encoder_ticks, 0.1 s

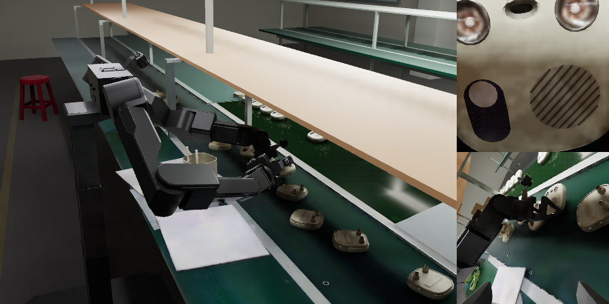R joints -10 63 26 -90 -119 27 34, 426 -317 204, 58 80 -18, 36 -44 -82, 58. L joints 54 3 -53 42 42 35 -63, 620 29 37, 35 0 -94, 0 -100 0, 94. Camera -245 -1646 804, 35 87 -34, 93 -37 0
1930,2770,2340,1028,695,2351,2437,58,2661,2087,1444,2527,2530,2448,1333,94

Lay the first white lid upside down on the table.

1941,2756,2346,971,697,2320,2409,59,2658,2060,1424,2639,2509,2468,1294,87
